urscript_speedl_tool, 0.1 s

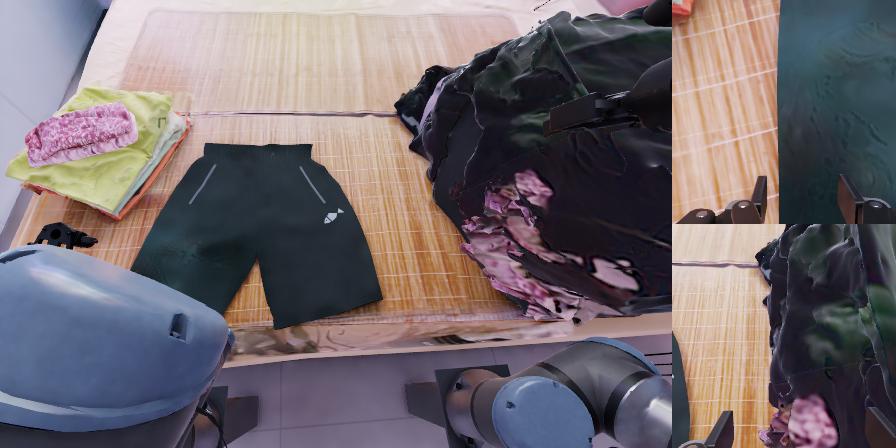R 347 327 321, -4 87 48, 100 1 7, 87. L -487 683 196, 5 97 26, 98 0 -18, 52. Camera 754, 2 89 45, 100 -2 0

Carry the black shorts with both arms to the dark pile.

speedl(in_tool([0.000, 0.000, 0.000, 0.00, 0.00, 0.00]), a=5) # right
rq_move(1) # right
speedl(in_tool([-0.004, -0.003, 0.001, 0.00, 0.00, 0.00]), a=5) # left
rq_move(101) # left
